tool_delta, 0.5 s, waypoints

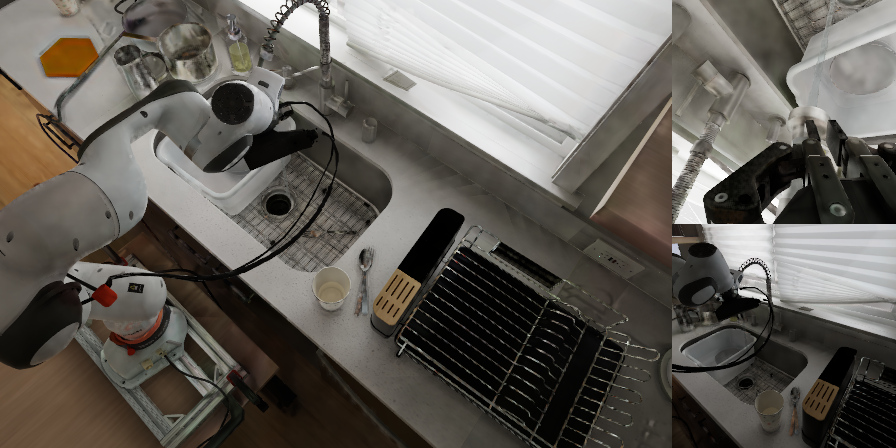R -154 817 689, 4 81 58, -93 24 -27, 11. Camera 1042, 0 89 45, 100 0 0

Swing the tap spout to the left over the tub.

R444509536507502506499
